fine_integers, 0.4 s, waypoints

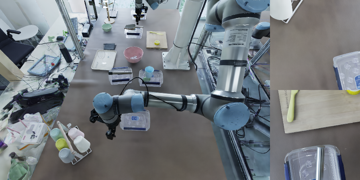R 399 -445 174, 0 0 -100, 20 98 0, 88. L 486 843 251, -6 -3 -100, -23 -97 5, 88. Camera 368 1123 1015, 3 -59 -81, -100 -4 0
39912,-44470,17378,-3095,-31256,43,8760,48610,84334,25073,30777,-3684,-871,8760

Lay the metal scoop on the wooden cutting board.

40608,-44560,12054,-3619,-31211,22,4721,48611,84332,25075,30777,-3685,-870,8760
